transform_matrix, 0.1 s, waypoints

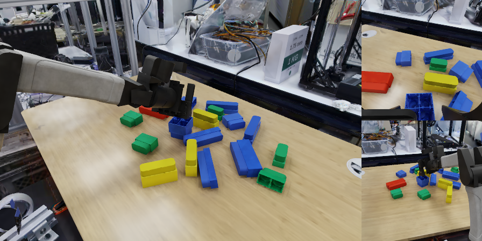R 552 136 98, 77 44 -46, 50 -87 1, 74. Camera 224 -397 468, 45 71 -54, 83 -55 -4
matrix: 0.399 0.496 0.771 0.552 0.236 -0.869 0.436 0.136 0.886 0.008 -0.464 0.098; gripper: 0.074

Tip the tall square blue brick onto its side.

matrix: 0.410 0.523 0.747 0.555 0.256 -0.852 0.456 0.144 0.875 0.005 -0.484 0.075
